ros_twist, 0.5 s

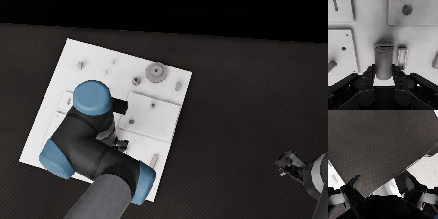R 328 -247 310, -1 -1 -100, -64 -77 1, 85. L 434 185 56, -19 5 -98, -25 -97 0, 31. Camera 239 20 1111, 28 1 -96, 4 -100 0

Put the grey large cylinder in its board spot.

right_twist: {linear: {x: 0.000, y: 0.000, z: 0.000}, angular: {x: 0.00, y: 0.00, z: 0.00}}
right_gripper: {position: 0.085}
left_twist: {linear: {x: -0.003, y: 0.001, z: -0.008}, angular: {x: -0.02, y: -0.06, z: 0.00}}
left_gripper: {position: 0.000}
